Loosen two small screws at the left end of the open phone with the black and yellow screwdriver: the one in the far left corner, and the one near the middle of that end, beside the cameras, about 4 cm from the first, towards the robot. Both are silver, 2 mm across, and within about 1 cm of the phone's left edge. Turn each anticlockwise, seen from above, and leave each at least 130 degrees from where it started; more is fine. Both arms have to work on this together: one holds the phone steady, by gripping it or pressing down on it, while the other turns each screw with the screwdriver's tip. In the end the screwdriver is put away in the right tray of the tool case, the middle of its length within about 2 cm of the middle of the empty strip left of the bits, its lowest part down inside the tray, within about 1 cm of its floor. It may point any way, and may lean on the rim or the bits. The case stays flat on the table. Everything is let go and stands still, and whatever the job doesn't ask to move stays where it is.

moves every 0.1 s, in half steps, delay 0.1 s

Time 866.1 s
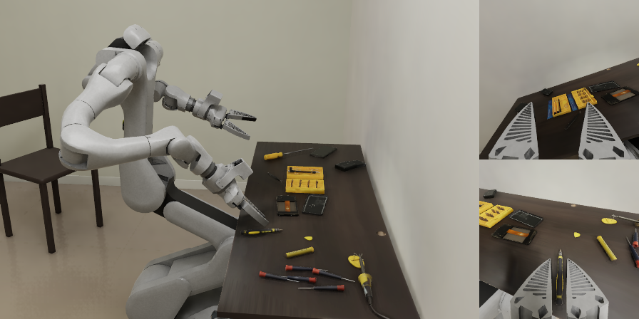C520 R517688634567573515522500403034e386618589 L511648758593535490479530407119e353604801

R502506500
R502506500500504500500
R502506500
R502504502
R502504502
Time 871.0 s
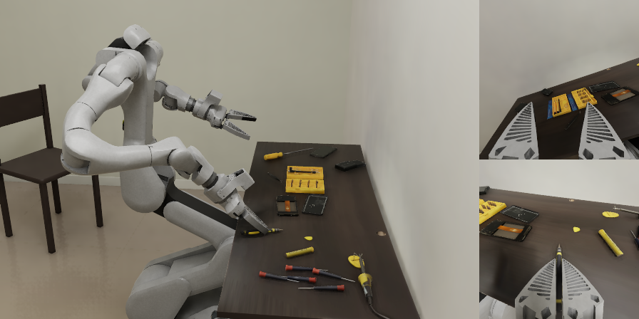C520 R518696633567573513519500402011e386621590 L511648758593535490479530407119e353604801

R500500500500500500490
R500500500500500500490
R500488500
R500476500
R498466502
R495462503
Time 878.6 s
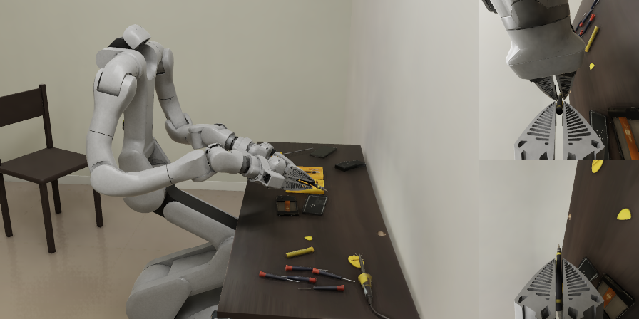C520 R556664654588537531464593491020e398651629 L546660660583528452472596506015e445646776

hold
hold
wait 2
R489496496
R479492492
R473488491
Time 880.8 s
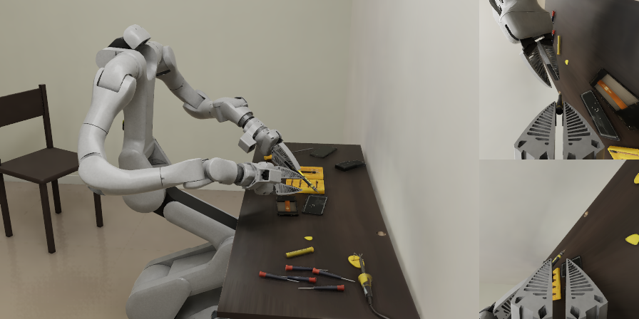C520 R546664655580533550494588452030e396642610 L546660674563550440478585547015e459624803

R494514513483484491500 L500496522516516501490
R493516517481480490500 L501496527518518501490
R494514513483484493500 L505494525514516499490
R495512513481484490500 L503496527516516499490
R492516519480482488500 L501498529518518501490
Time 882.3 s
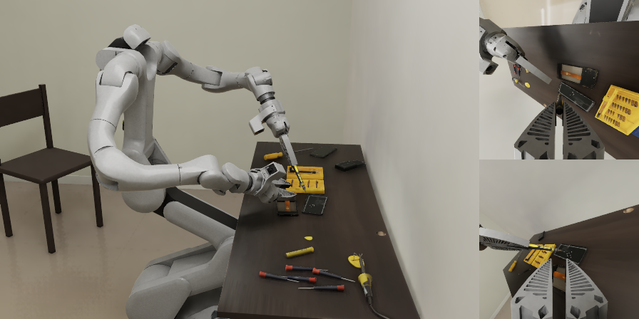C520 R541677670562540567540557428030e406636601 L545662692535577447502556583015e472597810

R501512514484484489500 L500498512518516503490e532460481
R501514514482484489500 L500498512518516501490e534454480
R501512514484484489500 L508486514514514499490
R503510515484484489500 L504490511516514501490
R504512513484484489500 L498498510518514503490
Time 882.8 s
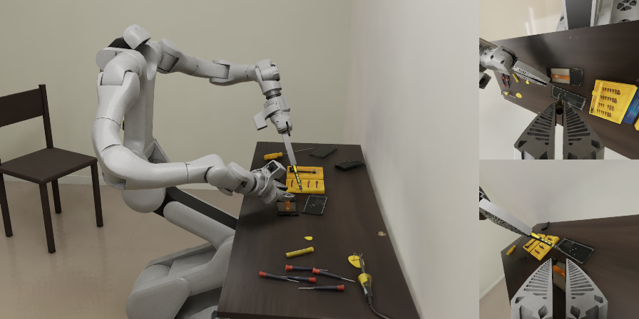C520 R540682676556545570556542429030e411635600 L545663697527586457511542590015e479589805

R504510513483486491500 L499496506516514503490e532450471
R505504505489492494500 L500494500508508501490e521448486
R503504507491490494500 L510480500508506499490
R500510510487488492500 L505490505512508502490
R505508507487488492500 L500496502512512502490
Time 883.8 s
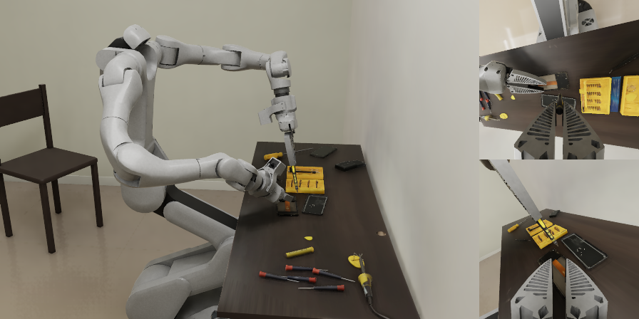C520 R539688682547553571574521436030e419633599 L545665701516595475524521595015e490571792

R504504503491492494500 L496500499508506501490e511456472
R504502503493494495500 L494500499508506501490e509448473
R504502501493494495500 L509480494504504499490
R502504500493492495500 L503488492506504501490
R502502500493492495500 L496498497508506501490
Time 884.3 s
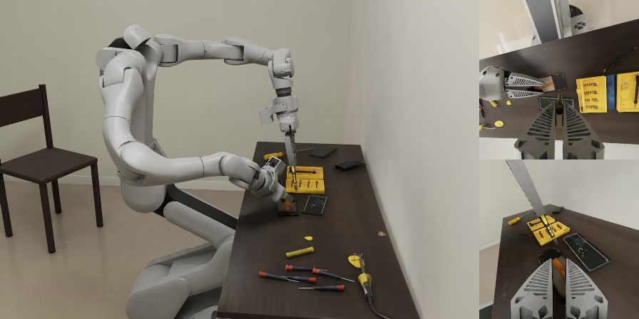C520 R539690683544556570579514440030e421632599 L545665702514597481528514595015e492564786

R504504499492494497500 L497500495506506501490e506458469
R504504499492496497500 L496500497506506503490e504452466
R504504499492496497500 L508482491504504499490
R500506500494494497500 L501490492506504501490
R502502502495492495500 L494500497508506503490e502472466
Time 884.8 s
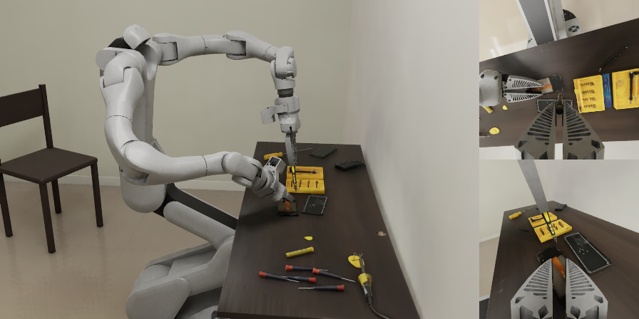C520 R539691683542558569582509443030e423632599 L545665702512598487531509595015e494557779

R504502499494496497500 L494500497e499468473
R504500499494496497500 L500490490502504498490
R502504500493494495500 L499494494506504501490
R502504502493492495500 L497500495508504503490
R502502502493492495500 L496502497508506501490e500474455
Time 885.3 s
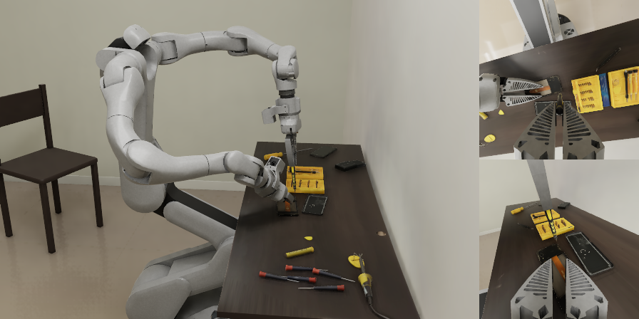C520 R539692684540560569585504447030e425631599 L545666703511599492533504594015e494553772

R504500499495494495500 L494502497506506501490e497470461
L500488490
R503500496 L498492491
L495500495
L495500495
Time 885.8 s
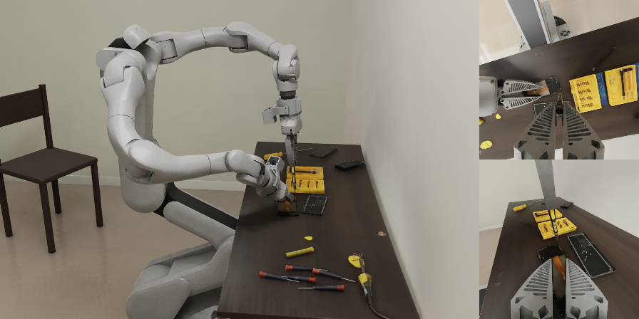C520 R539692684539561569587501450030e426631599 L545666703511599496536500593015e494549766

L492500497
L494500497
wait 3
R500502500
R500506498
R500506498
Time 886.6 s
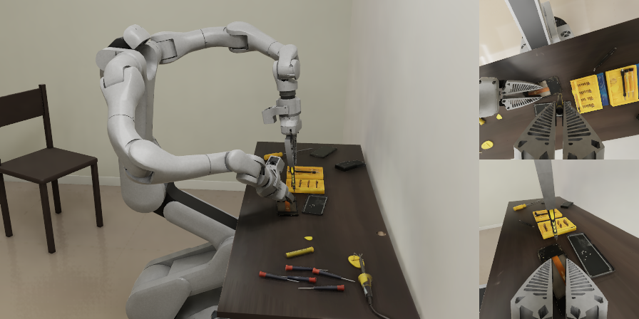C520 R539693684539561569587500450030e426631599 L544666702510599496536500593015e494549766

R498506500
R498506500
R498508500
R498508500
R496506501
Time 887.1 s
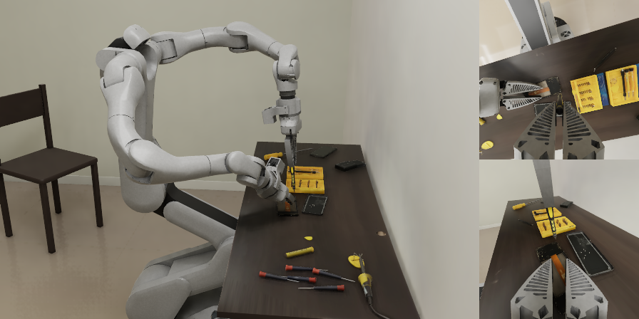C520 R540694683540561569587500450030e426631599 L544666702510599496536501593015e494549766

R496506501
R496508499
R496508499
R494508499
R494508499
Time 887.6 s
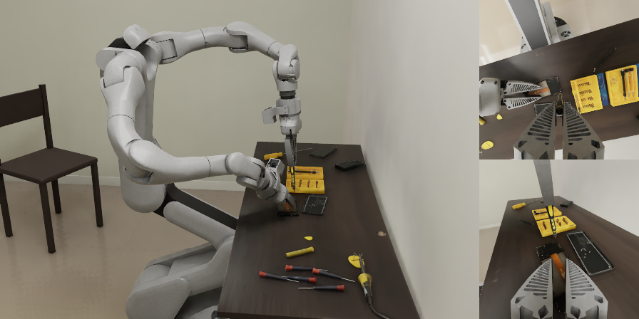C520 R539694683540561569587500450030e425631599 L544666702510599496536501593015e494549766

R496508499
R496508497
R496508497
R496508499
R494508499
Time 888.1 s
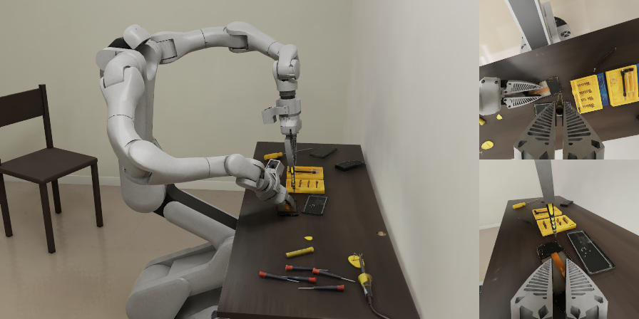C520 R539695683540561569587500450030e425631599 L544666702510599496536501593015e494549766

R494510497
R500500500
hold
hold
hold
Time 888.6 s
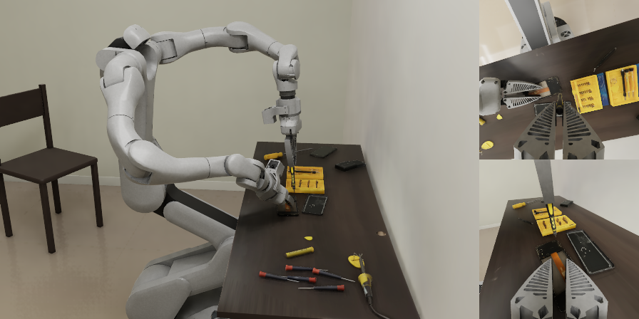C520 R539695683540561569587500450030e425631599 L544666702510599496536501593015e494549765

R498504500
R496506499
R496506499
R496504499
R498504500
R498504500
R498504500
R498504500
R498504500
R498504500
R498504500
R498504500
R498504500 Le493476480
R498504500 Le486454463
R498504500 L509488496e480444454
R498504500 L509490498e477446447
R498504500 L511492498e475446438
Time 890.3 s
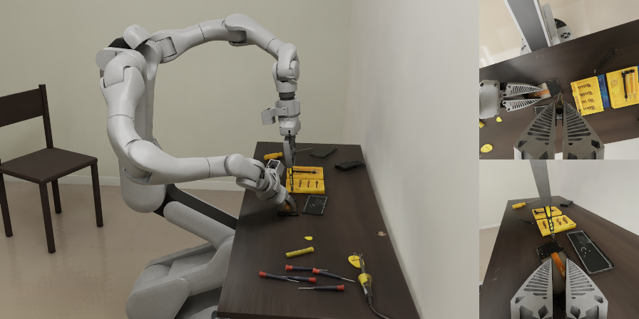C520 R539695683540561569587500450030e425631599 L543667703509600496537501593015e492542760

R498504500 L513490498e468446429
R498504500 L513490505e465450424
R498504500 L515490507e462456422
R498504500 L515490509e460464417
R498504500 L515490509
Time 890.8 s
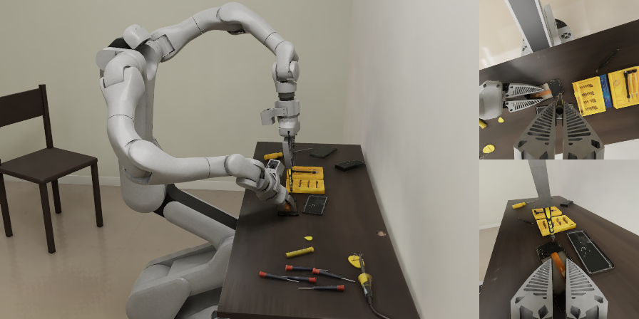C520 R539695683540561569587500450030e425631599 L542667701508600496537501593015e487534747

R498504500 L517490509
R498504500 L512498512
R498504500 L506500509
R498504500 L503498505
R498504500 L502500502
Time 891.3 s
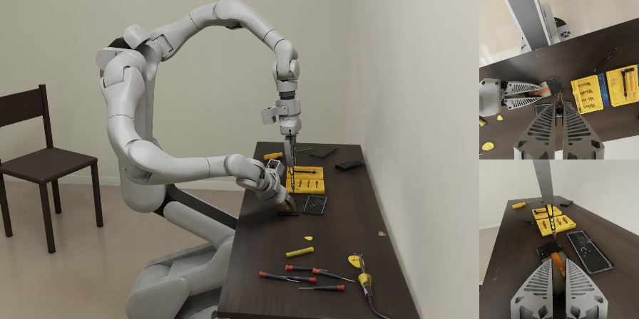C520 R539695683540561569587500450030e425631599 L544666702510599496537500593015e484532742

R498504500 L501502504
R498504500
R498504500
R498504500
R498504500
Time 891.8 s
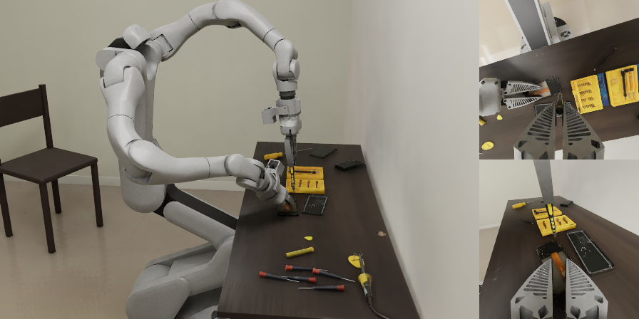C520 R539695683540561569587500450030e425631599 L544666702510599496536501593015e484531741

R498504500 L500500500502514500490
R498504500 L500502500504528499490
R498504500 L496504501504536499490
R498504500 L494506501504536501490
R498504500 L492506501504536501490
R498504500 L494506501504536501490
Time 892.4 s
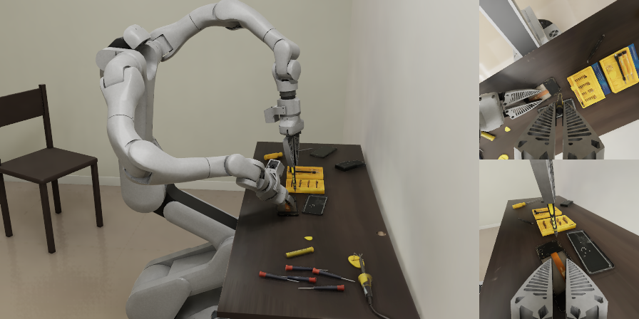C520 R539695683540561569587500450030e425631599 L545666702511599496559497580015e484532740

R498504500 L491506502504534501490
R498504500 L491508504504534501490
R498504500 L491510502502520502490
R498504500 L491514502502506502490
R498504500 L495512503
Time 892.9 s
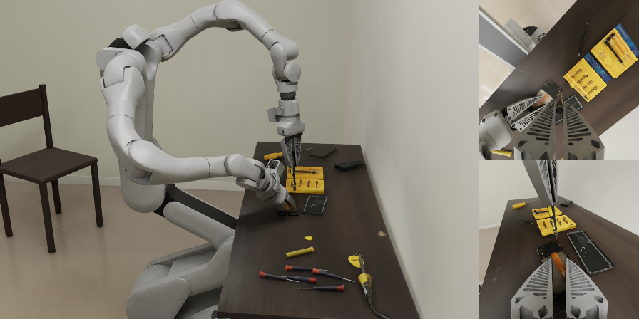C520 R539695683540561569587500450030e425631599 L545667702510599495577496564015e484532741

R498504500 L499506504
R498504500 L501504504
R498504500 L502502502
R498504500
R498504500 L502502502
R498504500
R498504500
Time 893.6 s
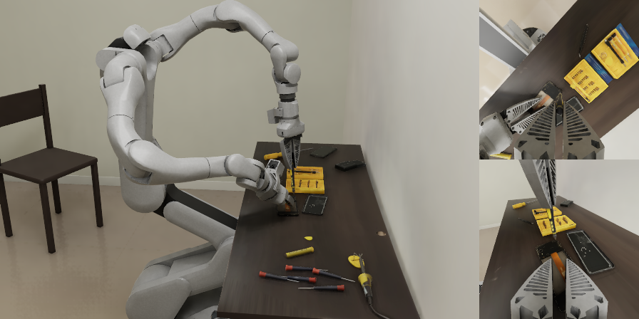C520 R539695683540561569587500450030e425631599 L544668702510599496577495563015e485533741

R498504500
R498504500
R498504500
R498504500 L500502502
R498504500 L498504502
R498504500 L498504500
R498504500
R498504500 L498504498
R498504500 L500504498
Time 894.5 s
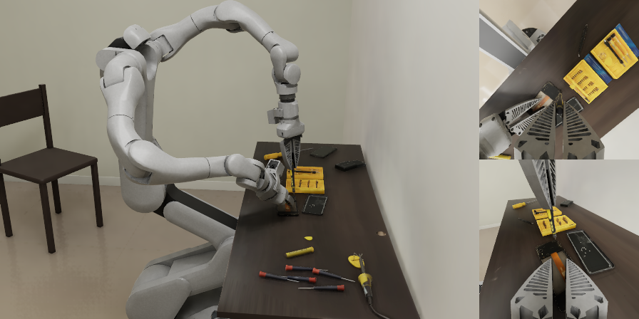C520 R539695683540561569587500450030e425631599 L544669703510599496578495563015e485533741

R498504500 L500504498
R498504500
R498504500 L500504500
R498504500 L500504500
R498504500
R498504500 L500504500
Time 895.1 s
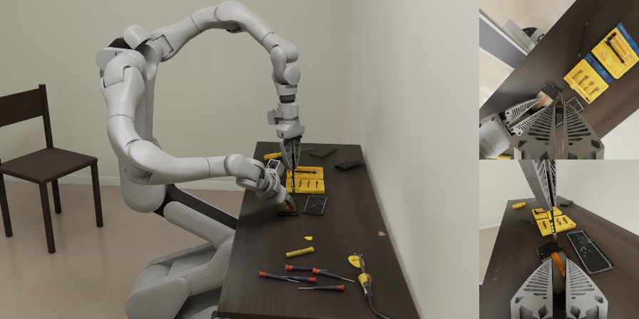C520 R539695683540561569587500450030e425631599 L544669702510599496578495563015e485533741

R498504500 L500504500
R498504500
R498504500
R498504500
R498504500
R498504500
R498504500
R498504500
R498504500 L500502500498492500490
R498504500 L500502500498486502490
R498504500 L500502500498480502490
R498504500 L500502500498476502490
R498504500 L500502502498470502490
R498504500 L500500502498466502490
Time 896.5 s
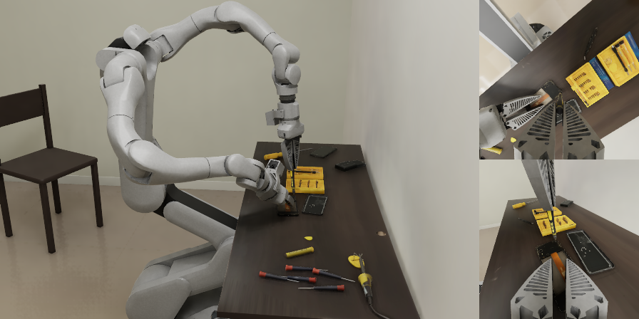C520 R539695683540561569587500450030e425631599 L544669702510599496566497575015e485534741

R498504500 L500500500496464501490
R498504500 L500500500496464501490
R498504500 L500500500496462501490
R498504500 L500500500496462501490
R498504500 L500500500496462501490
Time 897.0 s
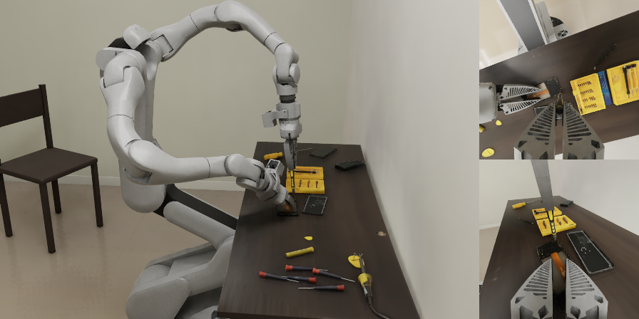C520 R539695683540561569587500450030e425631599 L544669702510599496538500592015e485533741

R498504500 L500502500496462501490
R498504500 L500502500496462501490
R498504500 L500502500496462501490
R498504500 L500502500498478502490
R498504500 L500502500500494502490
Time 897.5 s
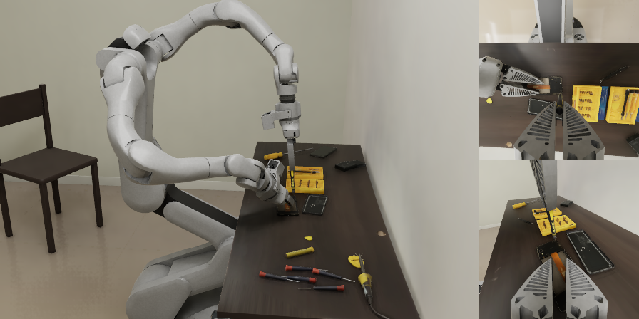C520 R539695683540561569587500450030e425631599 L544669702510599496507503600015e485532743

R498504500
R498504500
R498504500
R498504500
R498504500
R498504500
R498504500 L498502502498488500490
R498504500 L498502502498478502490
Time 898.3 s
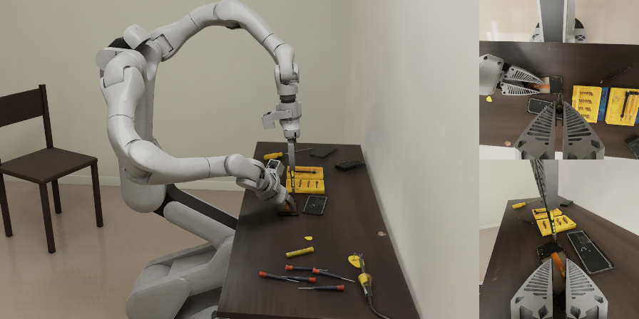C520 R539695683540561569587500450030e425631599 L544669702510599496504503600015e485532743

R498504500 L500502502496472501490
R498504500 L500502502496468501490
R498504500 L498502502496466501490
R498504500 L498502502498466502490
R498504500 L500502502498464502490
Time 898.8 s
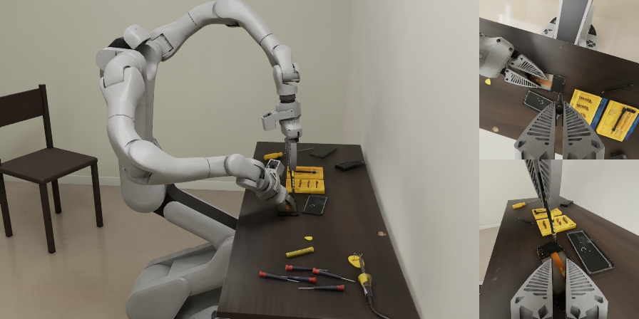C520 R539695683540561569587500450030e425631599 L544669702510599496478506597015e484530744

R498504500 L500502502496464501490
R498504500 L498502502496466501490
R498504500 L498502502498466502490
R498504500 L498502502498466502490
R498504500 L498502502498466502490
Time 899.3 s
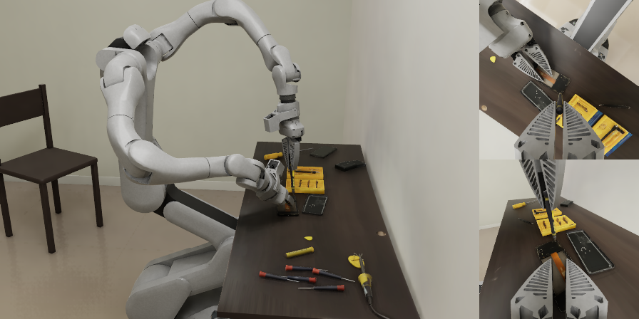C520 R539695683540561569587500450030e425631599 L544669703510599496449509586015e483529744

R498504500 L498502502496466501490
R498504500 L498502502496466501490
R498504500 L498502502498480502490
R498504500 L498502502500494502490
R498504500
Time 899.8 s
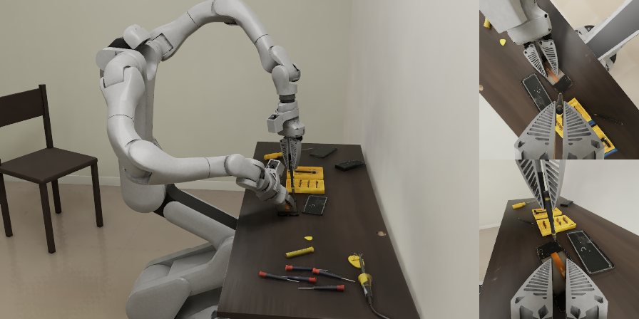C520 R539695683540561569587500450030e425631599 L544669703510599496430510571015e483528744

R498504500
R498504500
R498504500
R498504500
R498504500
R498504500 L498502500498488502490
R498504500 L498502500498478502490
R498504500 L498504502498472502490
R498504500 L498504502498468502490
